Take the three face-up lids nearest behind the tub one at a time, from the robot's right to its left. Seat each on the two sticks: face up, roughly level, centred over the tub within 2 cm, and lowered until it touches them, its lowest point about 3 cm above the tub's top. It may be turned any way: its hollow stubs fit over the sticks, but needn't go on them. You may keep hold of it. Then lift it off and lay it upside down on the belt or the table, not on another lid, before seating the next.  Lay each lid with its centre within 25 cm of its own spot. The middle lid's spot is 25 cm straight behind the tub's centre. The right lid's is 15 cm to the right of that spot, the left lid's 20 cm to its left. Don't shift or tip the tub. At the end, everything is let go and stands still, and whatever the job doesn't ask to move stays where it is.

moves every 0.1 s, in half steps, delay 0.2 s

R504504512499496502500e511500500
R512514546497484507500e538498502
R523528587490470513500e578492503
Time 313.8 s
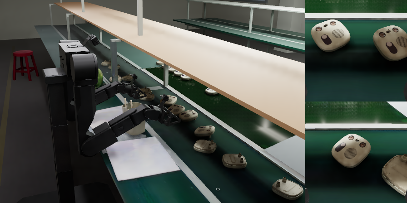C520 R531665646587534535537500407099e432678591 L487667752586537536538502407099e375679718

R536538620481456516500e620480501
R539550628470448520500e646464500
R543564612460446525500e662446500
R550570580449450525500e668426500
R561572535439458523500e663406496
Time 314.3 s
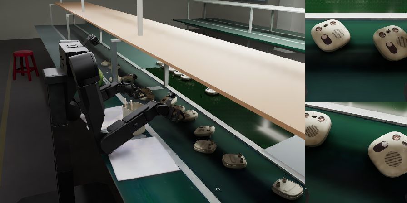C520 R537673673562555556569494428099e456671592 L487667752586537536538502407099e375679718

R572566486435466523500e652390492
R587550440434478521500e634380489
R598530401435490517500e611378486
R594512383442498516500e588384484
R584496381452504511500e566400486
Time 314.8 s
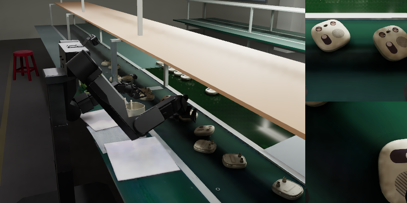C520 R553684671534588532589480459099e489648591 L487667752586537536538502407099e375679718

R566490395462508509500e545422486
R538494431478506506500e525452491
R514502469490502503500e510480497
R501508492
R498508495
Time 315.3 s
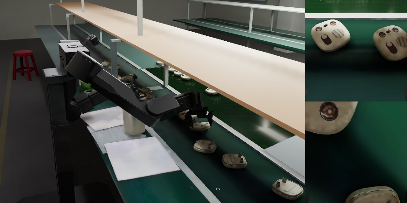C520 R567681652529595508589476462099e501630589 L487667752586537536538502407099e375679718

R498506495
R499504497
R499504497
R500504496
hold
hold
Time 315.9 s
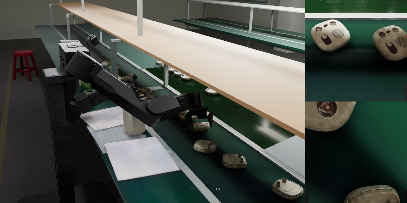C520 R567682651529596507589476462099e501630589 L487667752586537536538502407099e375679718

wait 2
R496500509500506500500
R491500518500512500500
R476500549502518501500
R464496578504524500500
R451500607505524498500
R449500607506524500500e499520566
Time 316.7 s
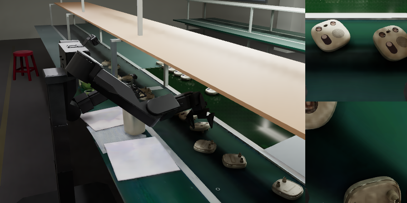C520 R565682655529596498579475445099e501632593 L487667752586537536538502407099e375679718

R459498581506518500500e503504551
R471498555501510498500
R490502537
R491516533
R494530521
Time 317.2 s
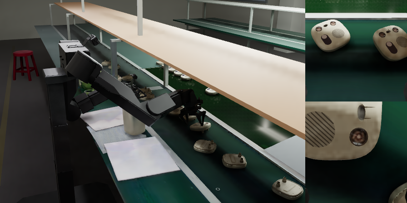C520 R559684666528596496570477432099e501635602 L487667752586537536538502407099e375679718

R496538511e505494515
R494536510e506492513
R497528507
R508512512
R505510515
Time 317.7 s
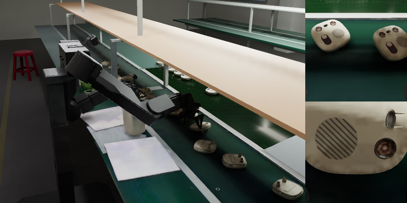C520 R558691668528596497571477434099e501635605 L487667752586537536538502407099e375679718

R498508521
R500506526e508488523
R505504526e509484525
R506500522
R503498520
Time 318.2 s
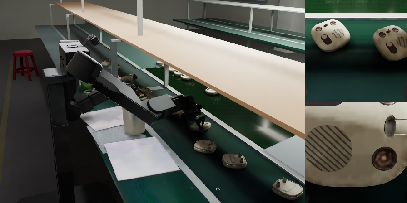C520 R560694669529596496571476433099e502635606 L487667752586537536538502407099e375679718

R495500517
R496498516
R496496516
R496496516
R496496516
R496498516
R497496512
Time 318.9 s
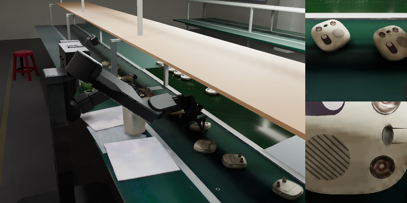C520 R560694671529596496571476433099e502633608 L487667752586537536538502407099e375679718

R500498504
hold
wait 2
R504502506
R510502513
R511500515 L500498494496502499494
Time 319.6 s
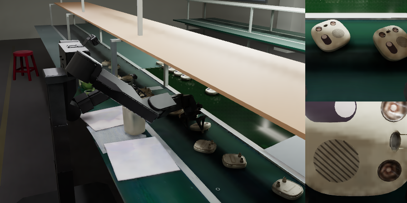C520 R560694672529596497571476433099e503633610 L487667752586537536538502407099e375679718

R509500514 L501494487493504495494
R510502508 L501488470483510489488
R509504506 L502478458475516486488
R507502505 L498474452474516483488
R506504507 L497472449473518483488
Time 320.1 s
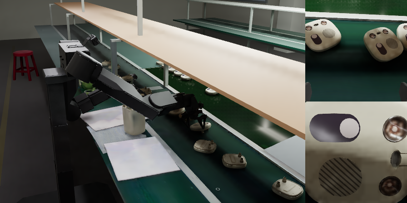C520 R563693675529596497571476434099e504631614 L488665746591534523529487405081e375679717

R504502506497498501494e506486511 L496476445469518486488
R501502503497500501494e506486507 L497476447470518488488
R501498503500500500494 L500474446468518487490
R499496502500500500504 L499474448470518490494
R499488502 L499476450468518494500
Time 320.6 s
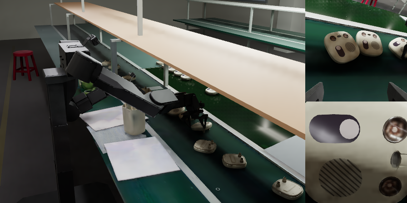C520 R564693676529596496571476434099e504629616 L489660734596527500511462408061e374679716

R501478503 L499474450468520494500
R497456503503498499500 L500472451468520494500
R491434505506496496500 L502472451469520496500
R475424503510494491500 L503470454471518497500
R463428496513492490500e506490431 L506466457473518498500
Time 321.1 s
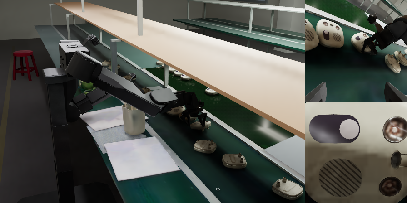C520 R562688677528596496572476435099e505628614 L488657721594522474493436423059e375679713

R461448501512490492500e504488441 L507470466480514496500e516500504
R450460501508488490500 L507472466482512497500e514500508
R439458501512488492500 L503476460478516500500
R437456501514486493500 L501474466483516500500
R436464494514488493500e496494445 L503472467483516500500
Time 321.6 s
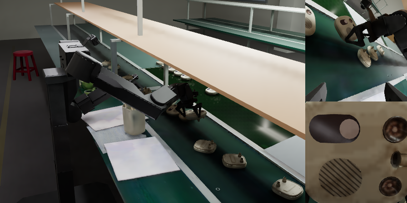C520 R553674678535594506573477436099e506626603 L489653713589516458486421440059e378680712

R435458496516488493500e497486447 L505470461478518500500
R436460494511486494500 L507470462480516501500e523500507
R435456500517488494500 L513474462483514500500e524500510
R426460501520486497500 L513480462487514499500
R431468494518486499500e494488455 L514486471488510502500
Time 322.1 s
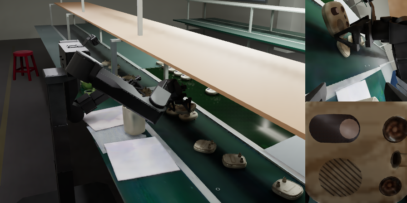C520 R539666678539590518577479440099e504626592 L489649704583510444482412457059e382680713

R432468492517488500500e496480455 L523492470493506501500
R430464491516486498500 L533496466494504500500e531500504
R432460498520486499500 L535500467496504500500e529498509
R436470498518488503500 L524506477
R447482492515490506500e493494469 L517506490
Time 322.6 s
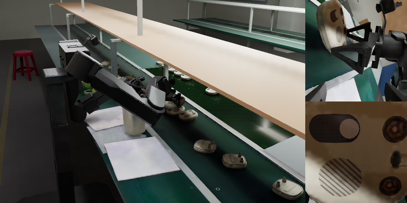C520 R524659678536586536583488445099e503625584 L494647698580507440480410462059e387680713

R458482492511492504500e496486473 L514504493
R470484488506494500500 L514504493e506498517
R474482496508494501500 L512502492e505496519
R476486495506496500500 L507506494
R482490491506498500500 L503508503
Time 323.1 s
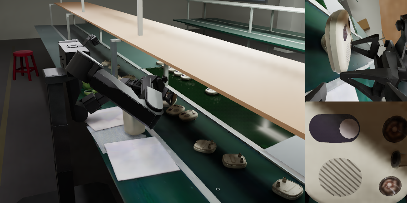C520 R514656678530584545587496450099e501625580 L497647695580507440479410463059e389680715

R481490493506498500500e498490484 L504506501
R482492491506498502500e499488482 L504506501
R478494489504496501500 L504506501e500496522
R485488494 L503504503e497496523
R490490494
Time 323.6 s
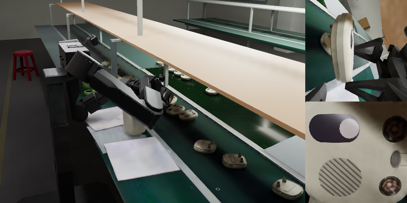C520 R511655678528582549587499451099e501624578 L497647695580506440480409463059e390679716

R494496493
R496496494
R497496492
R497496492
R496498494
